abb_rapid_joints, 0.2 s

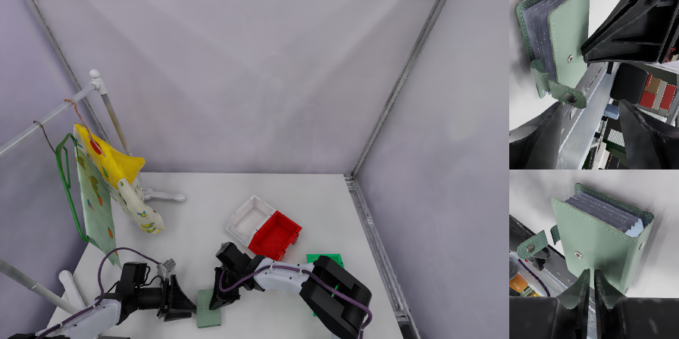R joints 54 106 57 -11 -26 55, 148 70 43, -10 62 -77, 7 -77 -63, 4. L joints -4 68 11 -7 63 -31, 127 135 69, 14 -90 -40, 10 -39 91, 49. Camera -59 -36 893, 68 -3 -73, -1 -100 3
T_ROB_R: MoveAbsJ [53.6,106.2,57.4,-11.4,-25.9,54.6], vmax, fine, tool0;
T_ROB_R: g_MoveTo 4.2;
T_ROB_L: MoveAbsJ [-3.7,67.8,11.1,-7.3,62.9,-30.8], vmax, fine, tool0;
T_ROB_L: g_MoveTo 49.2;

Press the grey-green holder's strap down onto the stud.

T_ROB_R: MoveAbsJ [53.7,106.4,56.8,-11.4,-24.2,54.2], vmax, fine, tool0;
T_ROB_R: g_MoveTo 3.6;
T_ROB_L: MoveAbsJ [-11.1,69.7,13.1,3.5,57.0,-41.8], vmax, fine, tool0;
T_ROB_L: g_MoveTo 49.8;
